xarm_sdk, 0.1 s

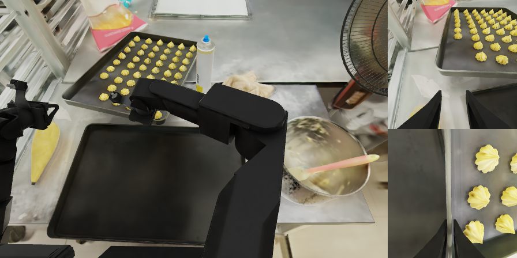R 523 -14 117, 19 17 -97, 95 -26 15, 8. L 525 275 178, 83 -18 -52, -21 -98 0, 32. Camera 96 -175 713, 54 0 -84, 0 -100 1
right.set_servo_cartesian([522.6, -14.4, 116.9, 171.4, -12.3, 76.7])
right.set_gripper_position(68)
left.set_servo_cartesian([524.9, 274.8, 178.1, -179.6, -58.5, -12.5])
left.set_gripper_position(275)

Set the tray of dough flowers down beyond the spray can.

right.set_servo_cartesian([552.8, -5.3, 108.1, 172.0, -12.7, 72.0])
right.set_gripper_position(0)
left.set_servo_cartesian([524.8, 274.6, 178.1, -179.6, -58.5, -12.5])
left.set_gripper_position(285)
